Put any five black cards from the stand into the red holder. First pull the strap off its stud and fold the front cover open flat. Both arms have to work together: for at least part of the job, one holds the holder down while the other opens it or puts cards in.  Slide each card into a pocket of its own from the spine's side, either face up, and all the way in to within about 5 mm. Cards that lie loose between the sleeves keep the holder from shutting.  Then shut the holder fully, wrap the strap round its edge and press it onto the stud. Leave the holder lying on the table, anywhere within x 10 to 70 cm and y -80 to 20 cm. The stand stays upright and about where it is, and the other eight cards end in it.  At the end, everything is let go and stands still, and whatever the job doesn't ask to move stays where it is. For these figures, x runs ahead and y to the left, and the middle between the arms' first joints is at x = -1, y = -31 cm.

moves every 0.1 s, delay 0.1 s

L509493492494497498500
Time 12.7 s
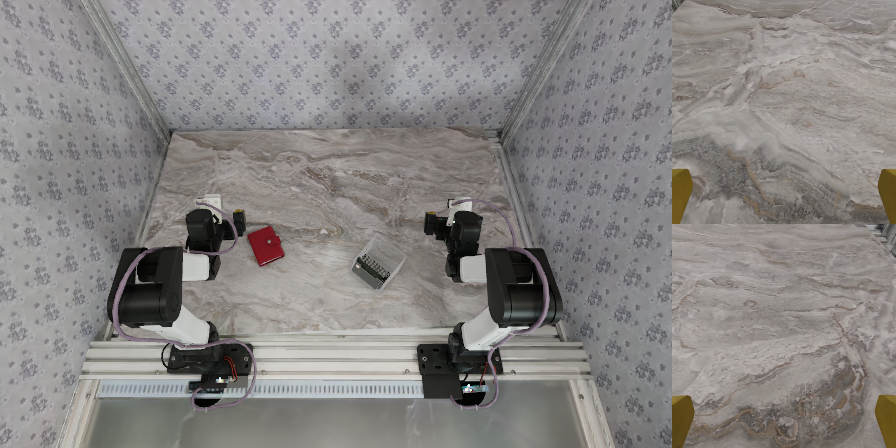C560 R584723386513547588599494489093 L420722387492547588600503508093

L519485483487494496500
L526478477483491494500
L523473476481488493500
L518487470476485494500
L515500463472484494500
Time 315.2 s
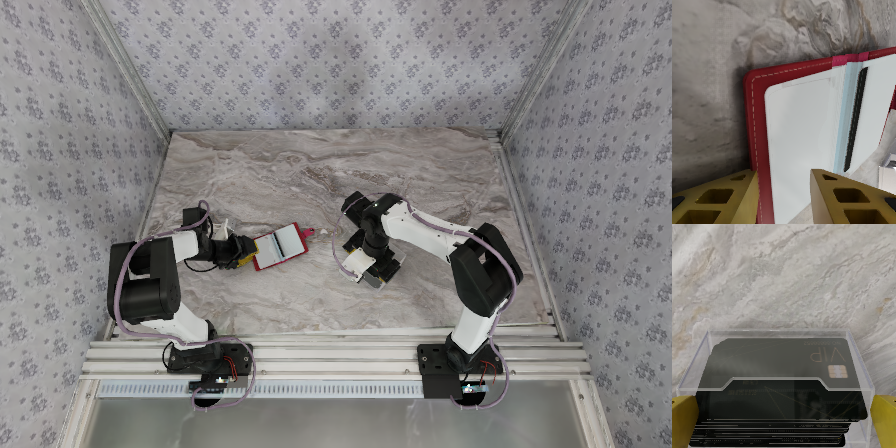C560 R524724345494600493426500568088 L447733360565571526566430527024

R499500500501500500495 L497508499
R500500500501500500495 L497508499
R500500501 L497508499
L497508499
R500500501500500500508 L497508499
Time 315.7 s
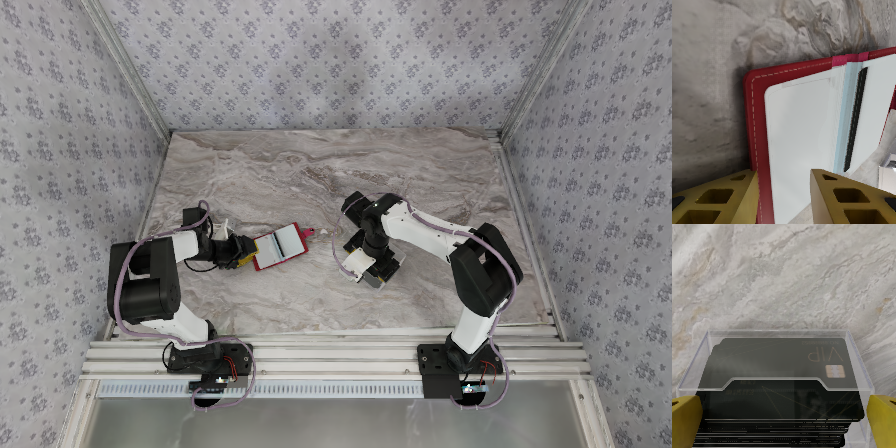C560 R524724345494600493426500568084 L447733360565571526566430527024

L497508499
L497508499
L497508499
L497508499
L497508499
L497508499
L497508499
L497508499
R500498501 L497508499
R501497501 L497508499
R503493502 L497508499
R505490502 L497508499
R506485504 L497508499
R507480505 L497508499
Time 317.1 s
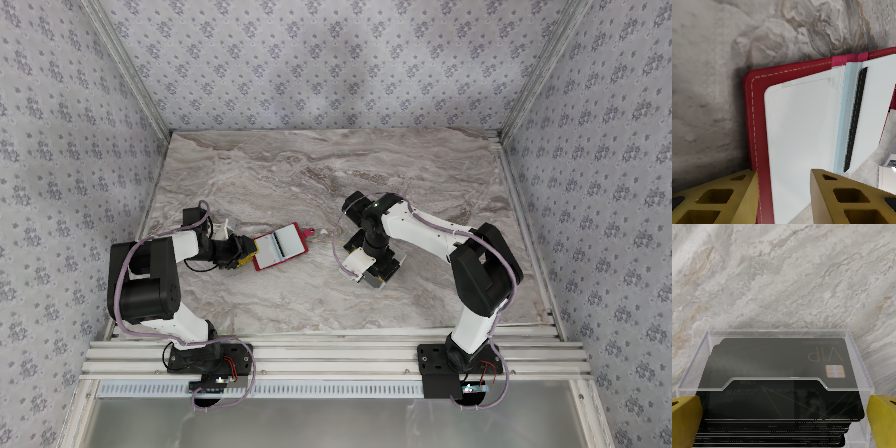C560 R525724346493600493427500568084 L447733360565571527566430527024

R506480504 L497508499
R504484501 L497508499
R504488498 L497508499
R503488498 L497508499
R503488498 L497508499
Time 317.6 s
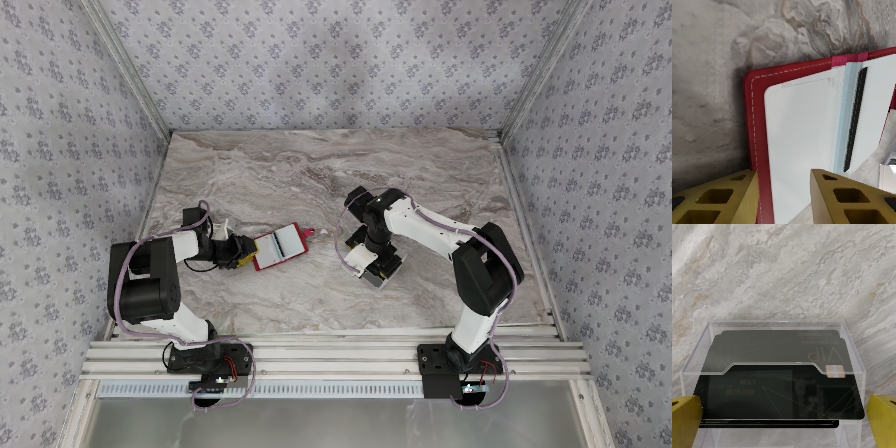C560 R525722347493600493427500568084 L447733360565571527566430527024

R503488499 L497508499
R502490499 L497508499
R502492499 L497508499
R501494499 L497508499
R501495500 L497508499
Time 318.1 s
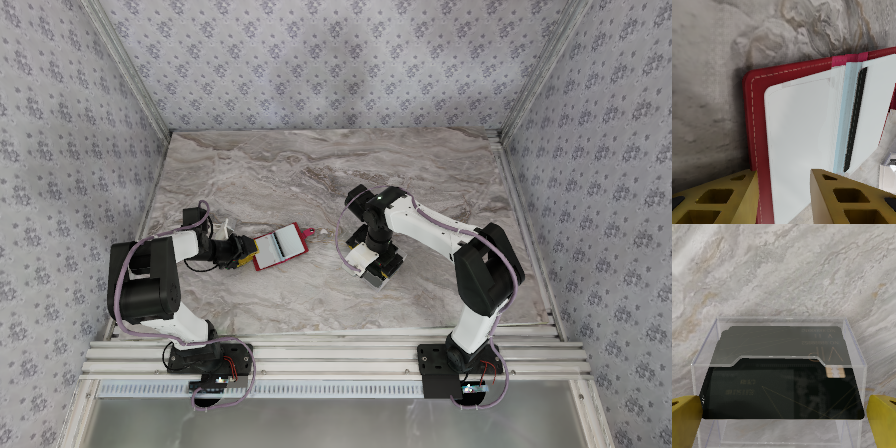C560 R526719347494600492427501568084 L447733360565571527566430527024

R500497501 L497508499
L497508499
L497508499
L497508499
R501496503 L497508499
R502492504 L497508499499499502500
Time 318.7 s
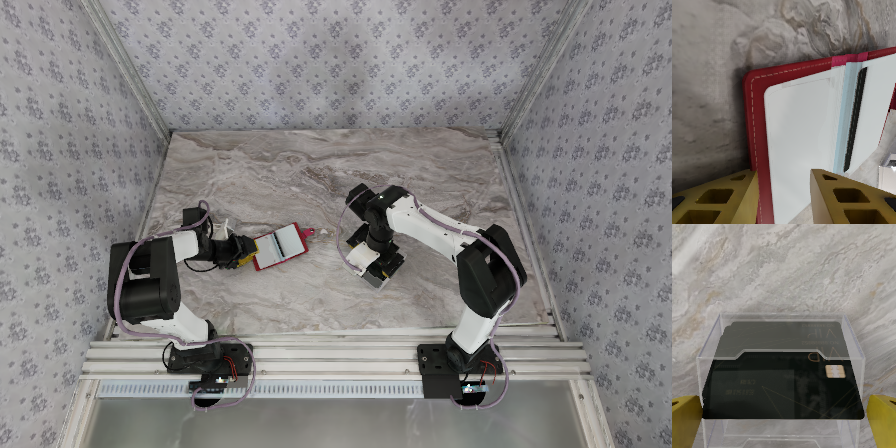C560 R526718347494600493426500568084 L447733360565571527566430527024

R504486506 L497508499499499502500
R506483506 L497508499499499502500
R508478507 L497508499499499503500
R510474507 L497508499499499503500
R496475510497502502500 L497508499499499503500
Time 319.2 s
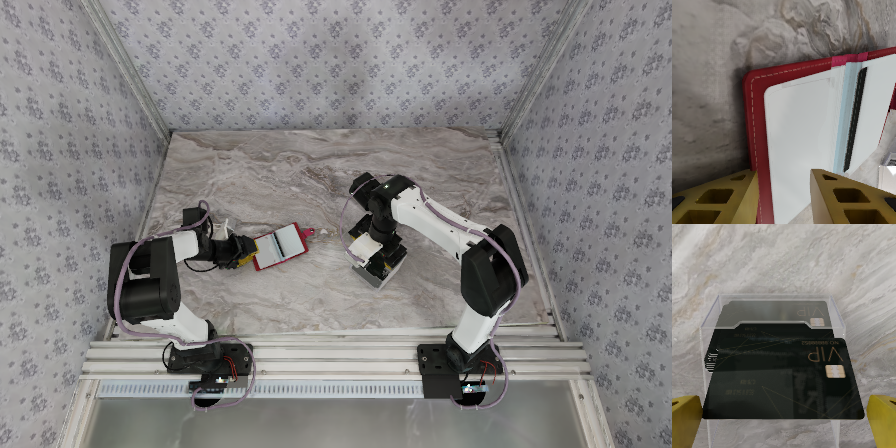C560 R527710351492600495427498569084 L447733360565571527566430527024

R483479510493504505500 L497508498
R468491509489507508500 L497508498
R460506507484509510500 L497508499
R465514503483509508500 L497508498
R462515503484510509500 L497508498
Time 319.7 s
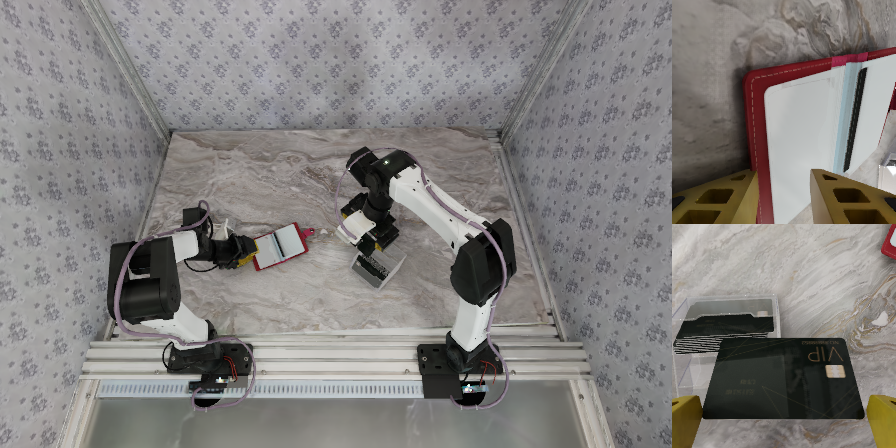C560 R518702358481598492431493572084 L447733360565571527566429527024

R457513505485510510500 L497508498
R454514506486510511500 L497508498
R451517507486510511500 L497508498
R449519506486510511500 L497508498499499503500
R447519508487509511500 L497508498
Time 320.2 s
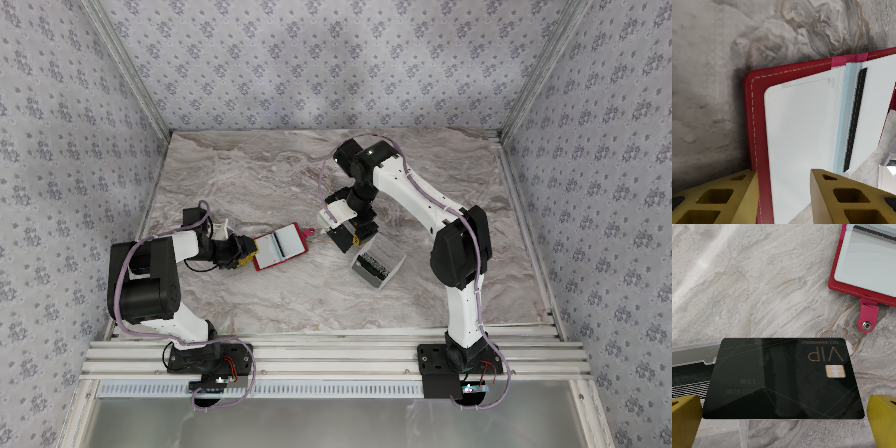C560 R505703363468593483440494580084 L447733360565571527566429527024

R445522510487510512500 L497508498499499503500
R444524511488510513500 L497508498499499503500
R446526511488510513500 L497508498499500503500
R446529511488510515500 L497508498499500503500
R446530511487510516500 L497508498499499503500
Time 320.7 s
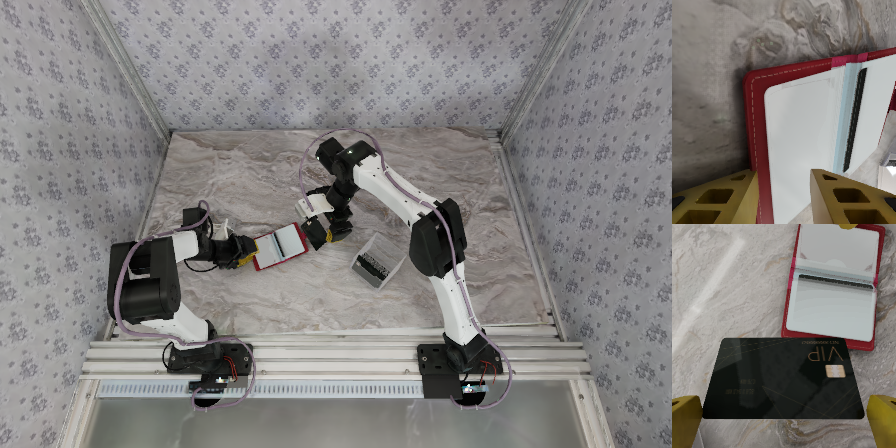C560 R490707367456587478449496586084 L447733360565571527565429527024

R450530510488510515500 L497508498499499503500
R457531508490508513500 L497508498499499503500
R464530506492506512500 L497508498499500503500
R471531503493505510500 L497508498499500503500
R476535500493503507500 L497508498499499503500
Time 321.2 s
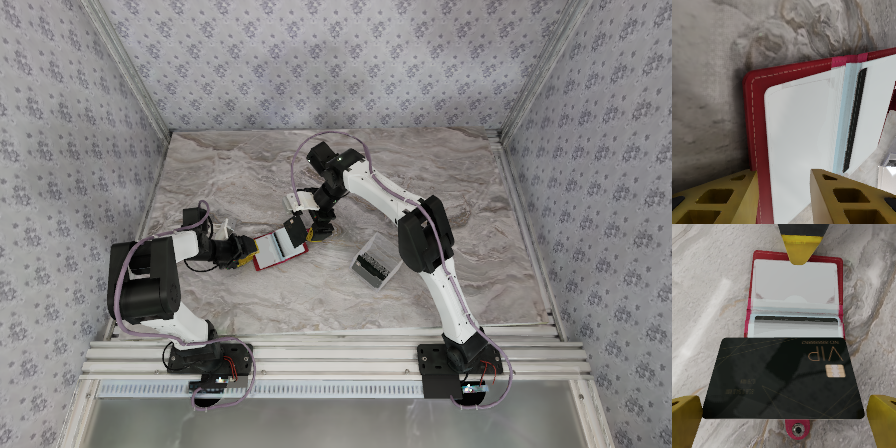C560 R479713371442578477459496591084 L447733360565571527565429527024

R480537498492503505500 L497508498499499503500
R482535498493502505500 L497508498499499503500
R485531496493501504500 L497508498499500503500
R485528494494500503500 L497508498499500503500
R485528493494500502500 L497508498499499503500
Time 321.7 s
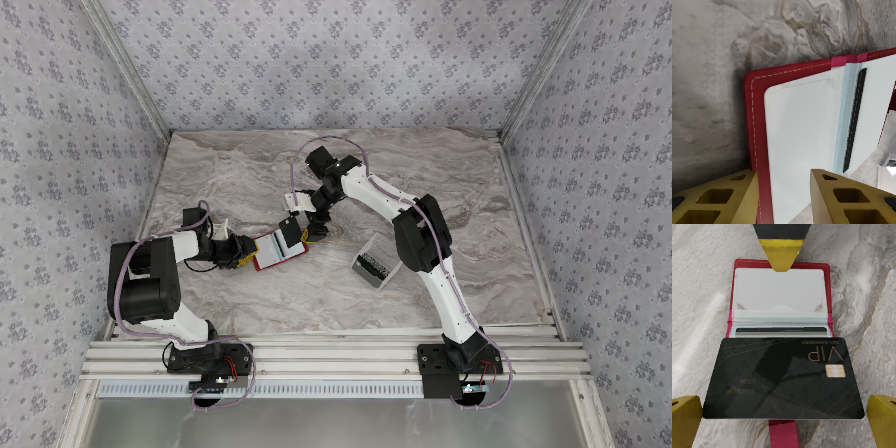C560 R476717373438575478462496593084 L447733360565571527565429527024

R485528492494500502500 L497508498498499503500
R485528491494499501500 L497508498498499503500
R486528491494499501500 L497508498499500503500
R486528491494499501500 L497508498499500503500
R487525492495500501500 L497508498499500503500
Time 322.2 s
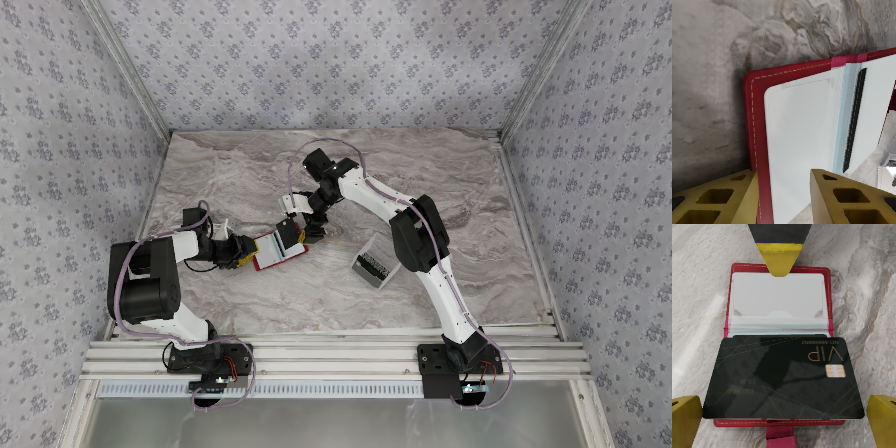C560 R474719372438575477462497593084 L447733360565571527565429527024

R488523493495500502500 L497508498499499503500
R490523494495500501500 L497508498498499503500
R491523494495500501500 L497508498498499503500
R491524493495499501500 L497508498499500503500
R491524493495499501500 L496508498499500503500
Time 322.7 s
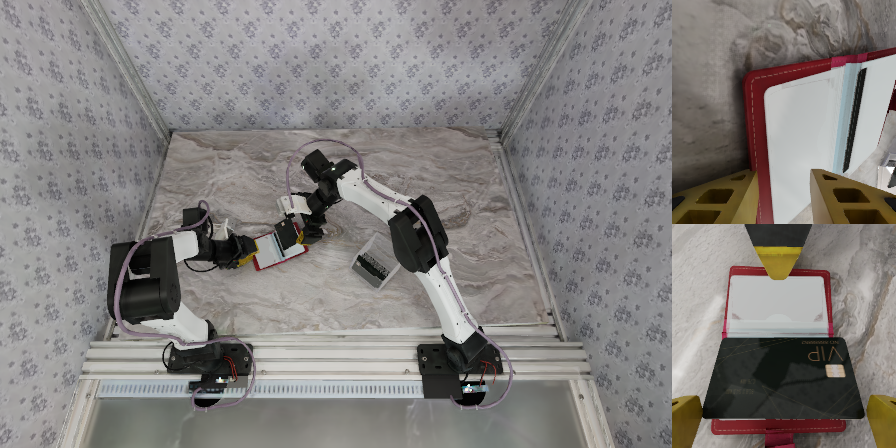C560 R473719372437574477463497593084 L447733360565571527565429527024

R493522494496499501500 L497508498498499503500
R496515495497500500500 L497508498498499503500
R497504499 L497508498498499503500
R498497502 L497508498499500503500
R499497501 L497508498499500503500
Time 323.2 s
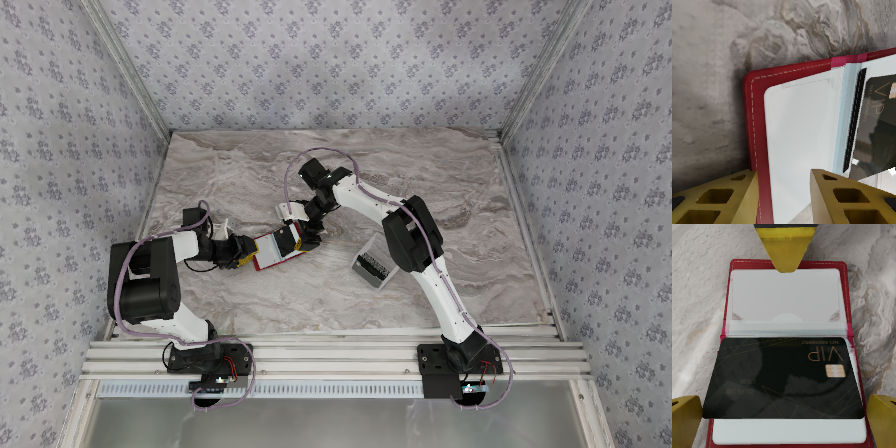C560 R471726370437573474462501593084 L447733360565571527565429527024

R499497501 L497508498498499503500
R500498501 L497508498498499503500
R500498501 L497508498498499503500
R500498501 L496508498499500503500
R500498501 L497508498499500503500
R500498500 L497508498498499503500
R500498501 L497508498498499503500
R500498501 L497508498498499503500
R500498501 L496508498499500503500
R500498500 L496508498499500503500
L497508498498499503500
L497508498498499503500
L496508498498499503500
R498501500 L497508498499500503500
R496502499 L497508498499500503500
R496502499 L497508498498499503500
R495505498 L497508498498499503500
R494507499 L497508498498499503500
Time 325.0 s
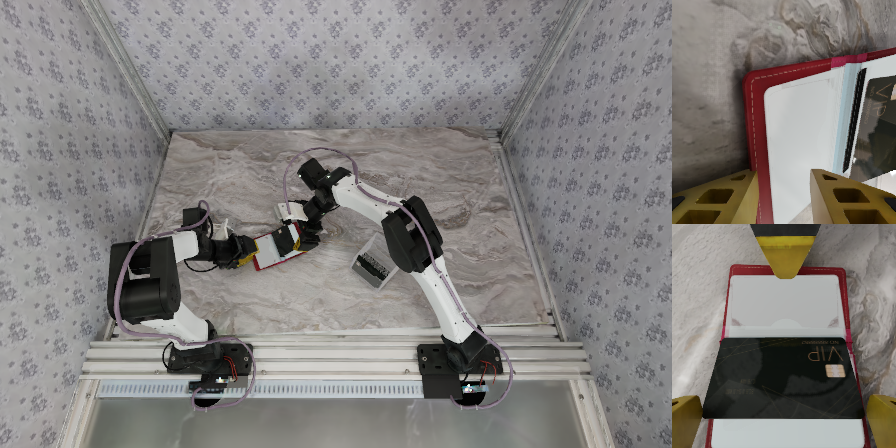C560 R470725369437573474462500592084 L447733360565571527565429527024

R495507500 L497508498499500503500
R496508501 L497508498499500503500
R497510502 L497508498498500503500
R497511502 L496508498498499503500
R497513502 L496508498498499503500
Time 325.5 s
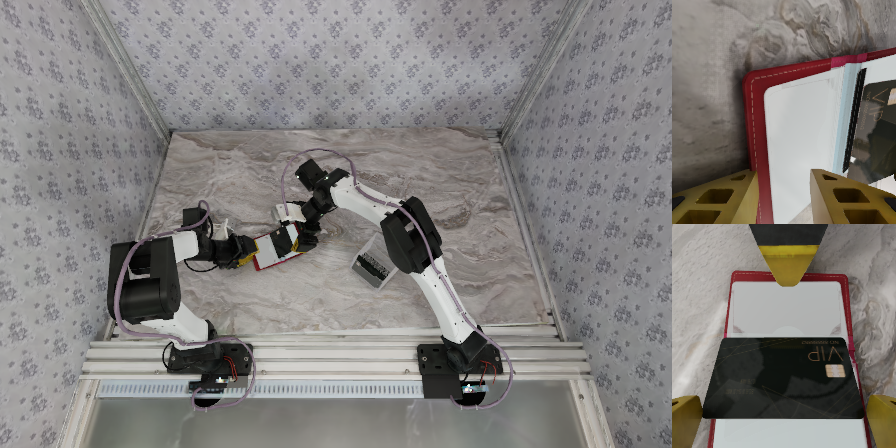C560 R469725369436572474462500592084 L447733360565571527565429527024

R498513501 L497508498498499503500
R499512501 L497508498498500503500
R499510501 L497508498498500503500
R499510501 L497508498
R500510501 L497508498
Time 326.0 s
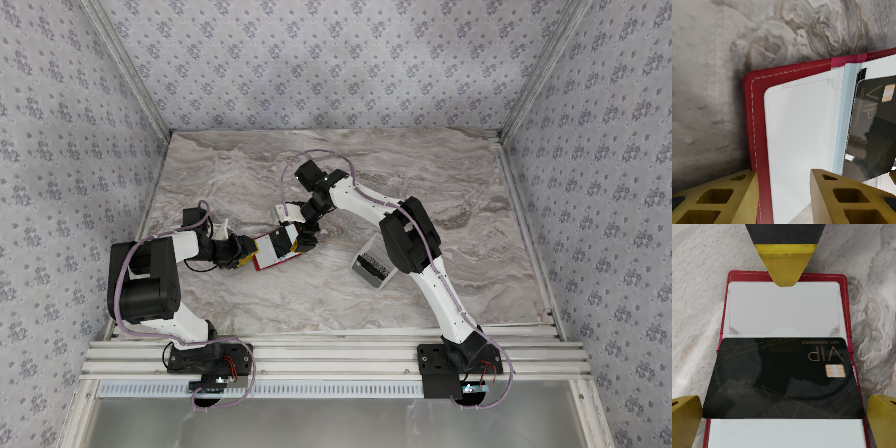C560 R468726369436572474462500592084 L447733360565571527565429527024

R500509500 L497508498
R501507500 L497508498
R502505499 L497508498
R502505499 L497508498
R503505499 L497508498
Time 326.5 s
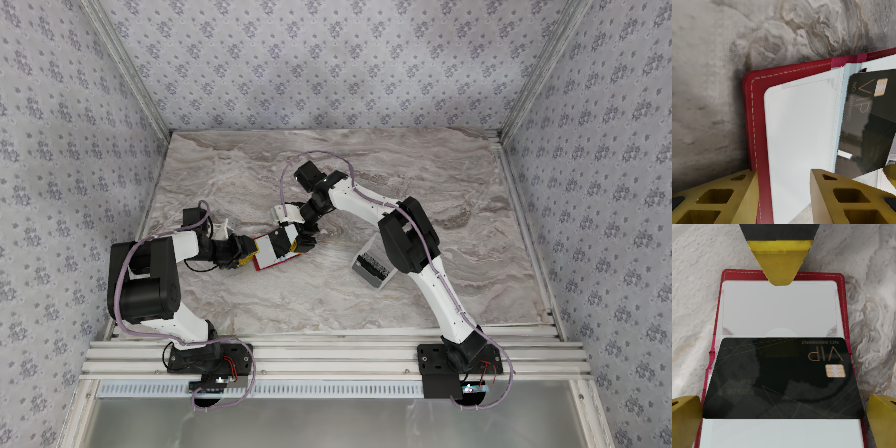C560 R468727369436572474462499593084 L447733360565571527565429527024

R502503499 L497508498
R501502499 L497508498
L497508498
L497508498
R500502499 L497508498
R499502498 L497508498
R498502497500499499500 L497508498
R497503497 L497508498
R496503496 L497507498
R494504496 L497508498
R492505495 L497508498
R490505494 L497507498
R488506493 L497508498
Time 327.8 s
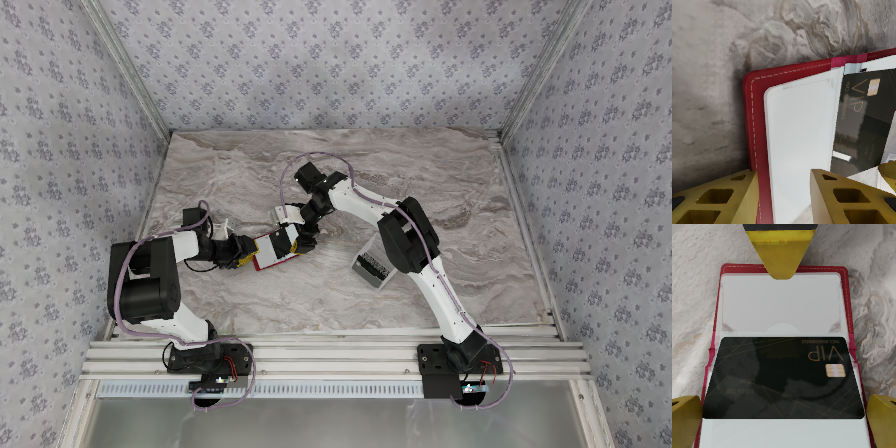C560 R468729369437573474463501593084 L447733360565571527565429527024

R485505492 L497508498
R487502494 L497508498
R489499497 L497508498
R489498497 L497508498
R491497497 L497508498
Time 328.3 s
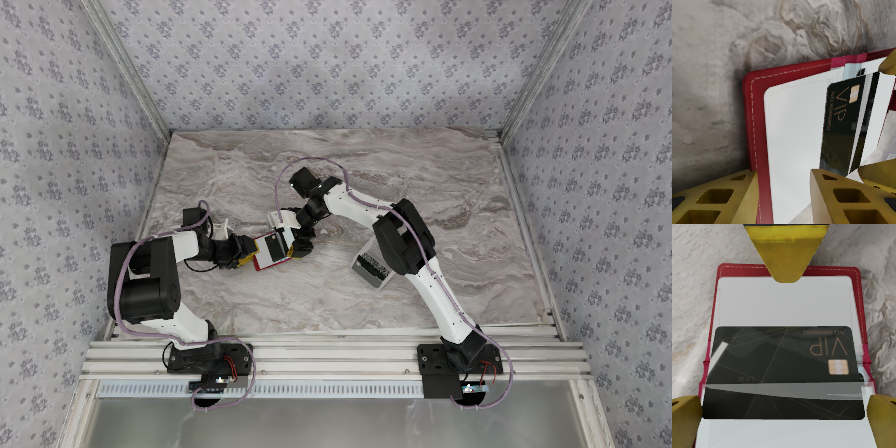C560 R465732367438574474462501593084 L447733360566571527565429527023

R492495498 L497508498
R493495498 L497508498
R493495498 L497508498
R493495499 L497508498
R495495499 L497508498
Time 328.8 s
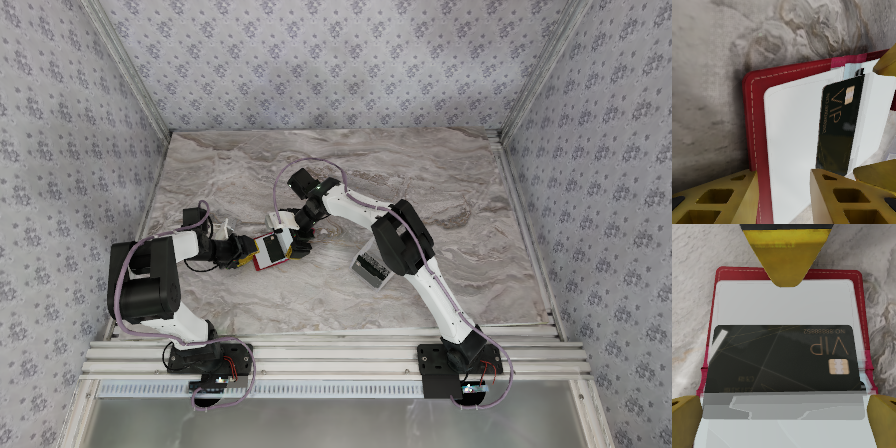C560 R464732367438574474462501592084 L447733360566571527565429527023

R497495500 L497508498
R500495501 L497508498498500502500
R500494501 L497507498
R500495501 L497507498498500503500
R500495501 L497508498498500503500
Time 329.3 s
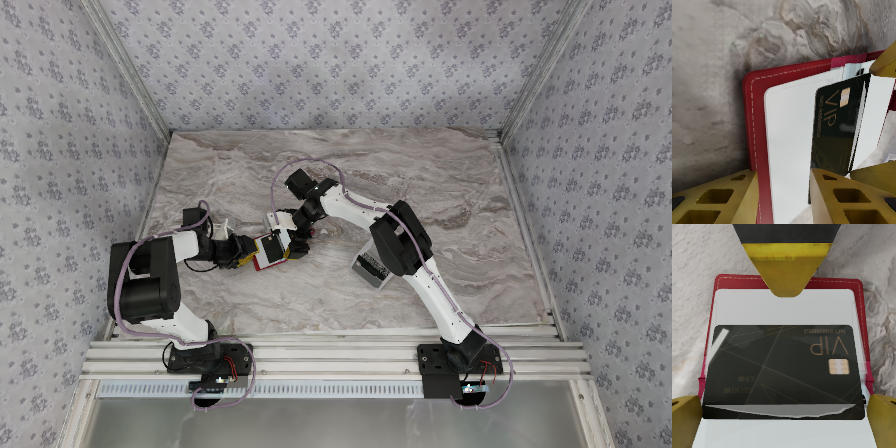C560 R463732367438574474462500592084 L447733360566570527565429527023

R500496501 L497508498498500503500
R500496501 L497508498498500503500
R500496501 L497508498498500503500
R500496501 L497508498498500503500
R500496501 L497508498498500503500
R500497501 L497508498498500503500
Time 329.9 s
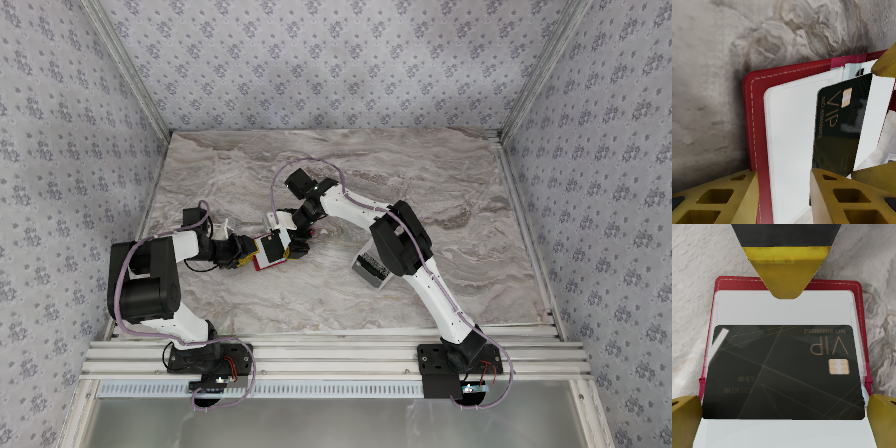C560 R463732367438574474462500592084 L447733360566570527565429527023

R500497501 L497508498498500503500
R500497501 L497508498498500503500
R500498501 L497508498498500503500
R500498500 L497508498498500503500
L497508498498500503500
L497508497498500503500
R499499500 L497508498498500503500
R498499499 L497508497498500503500
R496499498 L497508498498500503500
R494500498 L497508498498500503500
R492500497 L497508498498500503500
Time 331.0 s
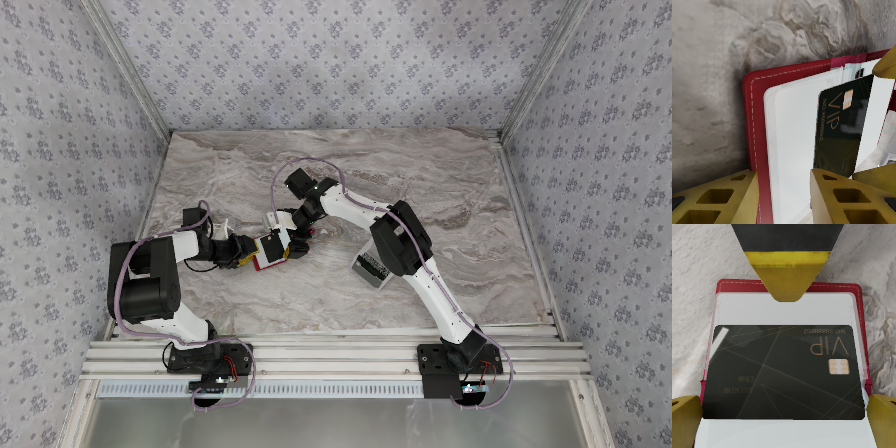C560 R463731367437573474461500592084 L447733360566570527565429527023

R490501496 L497508498498500503500
R489503495 L497508497498500503500
R488505494499500500500 L497508498498499503500
R486506493 L497508497498500503500
R485506493499499502500 L497508498498500503500
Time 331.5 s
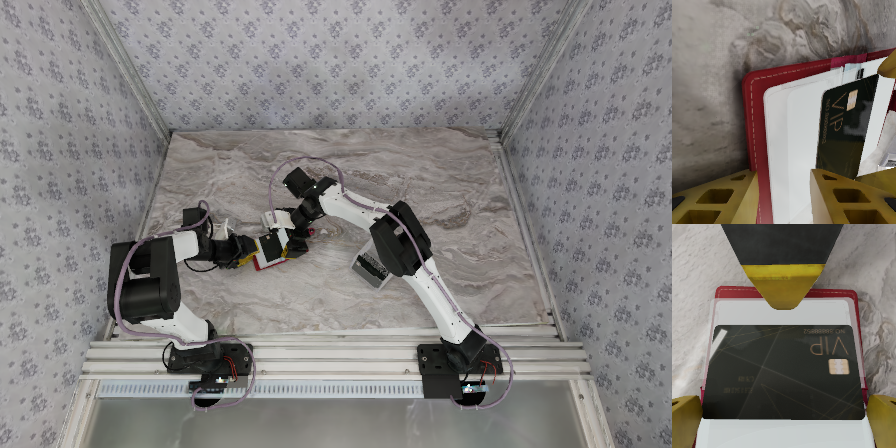C560 R462730366438574474462500593084 L447733360566570527565429527023

R485506493 L497508497498500503500
R485506494 L497508497498500503500
R487506495 L497508497498500503500
R488505496 L497508497498499503500
R490505496 L497508497498499503500
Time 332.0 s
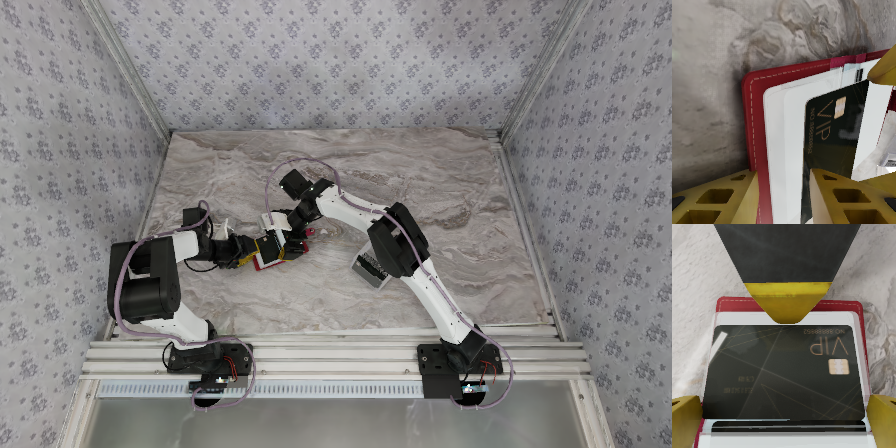C560 R460730365438574473462501592084 L447733360566570527565429527023

R490505497 L497508497498500503500
R490505497 L497508497498500503500
R490505497 L497508497498500503500
R491505497 L497508497498499503500
R495505499 L497508497498499503500
R498503500 L497508497498500503500
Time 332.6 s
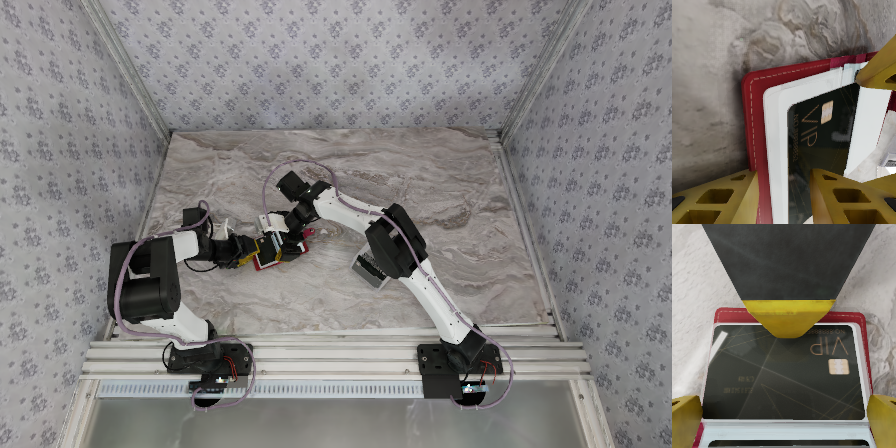C560 R458731364437573473461501592084 L447733360566570527565429527023

L497508497498500503500
L497508497498500503500
L497508497498500503500
L497508497498500503500
R501499501 L497508497498500503500
R502498502 L497508497498500503500
R502498502 L498498499498499503500
R502498502 L500489500498499503500
R502498502 L499483500498499503500
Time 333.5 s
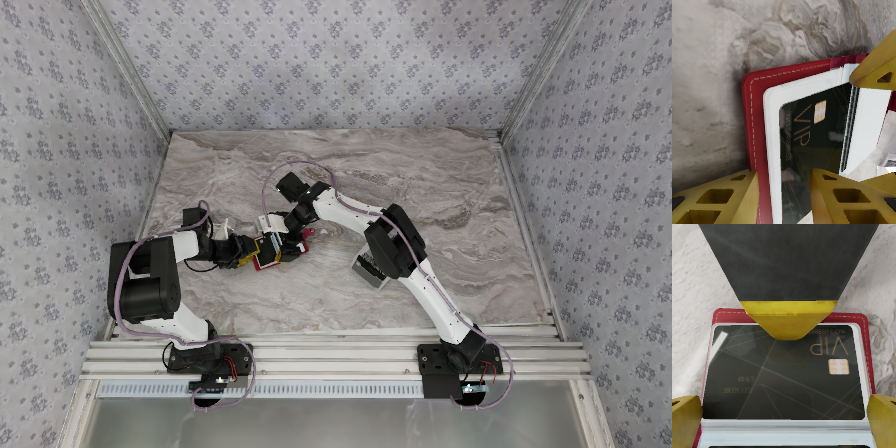C560 R457732364437573473461501592084 L447733360566570527565429527023

R502498502 L498478500
R502499502 L495476500
R503500502 L493475500
R504499502498501505500 L487479498
R504499502496501509500 L482482496
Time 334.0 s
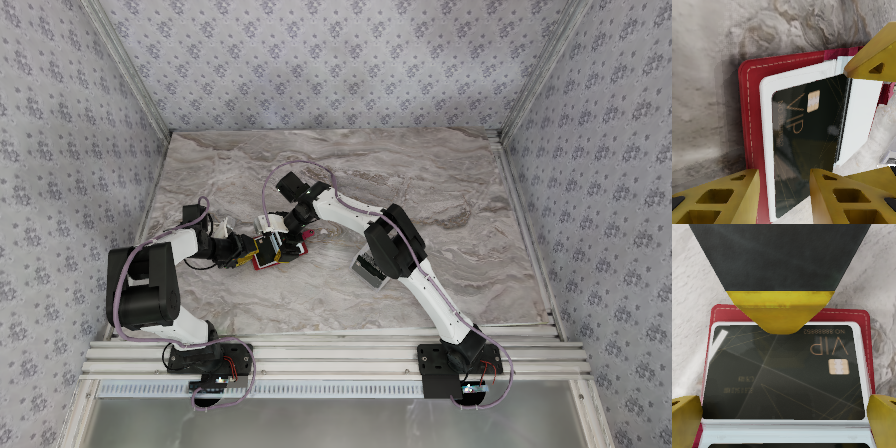C560 R457731364436571472461501592084 L446731359563574525567432530023

R504499500496501510500 L483483497504501500500
R506495501496501508500 L494482502505502499527
R506493502498501506500 L504480506505503499527
R506493502498502504500 L508479510505503499514
R506493502499502504500 L509478511505502499500
